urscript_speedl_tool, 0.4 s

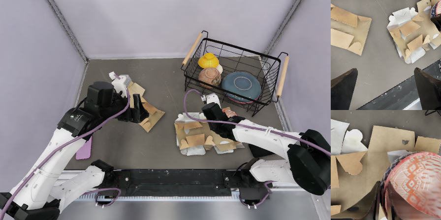R 214 786 370, 8 72 69, 95 -27 18, 10. L -129 597 324, 52 62 58, 85 -38 -35, 86. Camera 850, -3 87 48, 100 4 0

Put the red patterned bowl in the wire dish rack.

speedl(in_tool([-0.004, -0.002, 0.000, 0.00, -0.01, 0.00]), a=5) # right
rq_move(255) # right
speedl(in_tool([0.000, 0.000, 0.000, 0.00, 0.00, 0.00]), a=5) # left
rq_move(17) # left
